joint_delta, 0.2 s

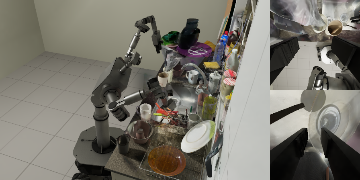R joints 71 74 -45 -88 101 42 -38, 663 -91 -99, 31 26 -91, 71 58 40, 28. L joints 55 -53 -137 -84 -134 105 -47, 523 358 293, 25 -5 -97, -16 -99 1, 72. Base. Head -2 42. Camera 553 -1678 1236, -10 82 -56, 99 12 0

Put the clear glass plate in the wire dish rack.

R486506498511493493500499 B500500500 E501500
